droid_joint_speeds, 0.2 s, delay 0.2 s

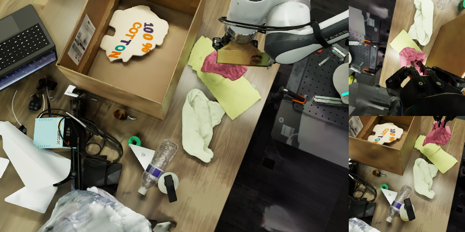R joints 29 -1 -9 -137 0 134 90, 450 170 257, -5 1 -100, 95 32 -4, 23. Camera 467 595 1153, 7 -18 -98, -91 -41 1

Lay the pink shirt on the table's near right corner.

[-0.09, -0.27, -0.06, 0.00, -0.08, -0.28, -0.12, 1.00]
